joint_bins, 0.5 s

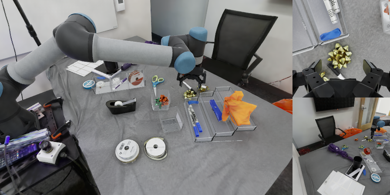R joints -209 -26 39 -103 -90 112, 818 -309 79, 0 0 -100, -62 78 0, 83. Camera 273 -731 613, 39 63 -67, 82 -57 -6

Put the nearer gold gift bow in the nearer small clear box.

128 128 128 128 128 128 249
